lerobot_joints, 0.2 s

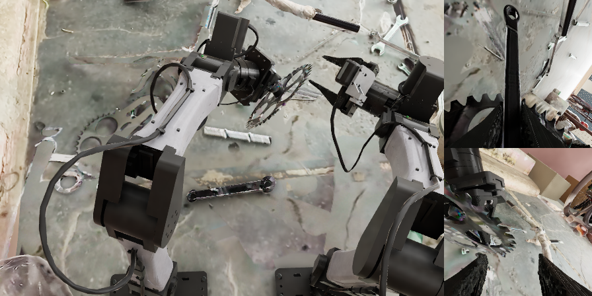R joints -25 89 49 9 -74 -60, 383 -168 215, 63 76 -16, 72 -49 50, 50. L joints -21 106 80 -27 31 -73, 407 -84 151, 28 -67 -69, 53 -49 69, 16. Camera -12 27 865, 35 0 -94, -3 -100 -2
{"right_j1.pos": -24.8, "right_j2.pos": 88.8, "right_j3.pos": 48.8, "right_j4.pos": 9.2, "right_j5.pos": -73.7, "right_j6.pos": -60.1, "right_grip.pos": 53, "left_j1.pos": -21.5, "left_j2.pos": 106.2, "left_j3.pos": 80.2, "left_j4.pos": -26.9, "left_j5.pos": 31.0, "left_j6.pos": -72.7, "left_grip.pos": 17}

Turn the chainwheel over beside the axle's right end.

{"right_j1.pos": -34.5, "right_j2.pos": 84.6, "right_j3.pos": 46.7, "right_j4.pos": -6.2, "right_j5.pos": -65.1, "right_j6.pos": -48.6, "right_grip.pos": 54, "left_j1.pos": -29.4, "left_j2.pos": 104.3, "left_j3.pos": 78.9, "left_j4.pos": -21.4, "left_j5.pos": 13.1, "left_j6.pos": -60.3, "left_grip.pos": 0}
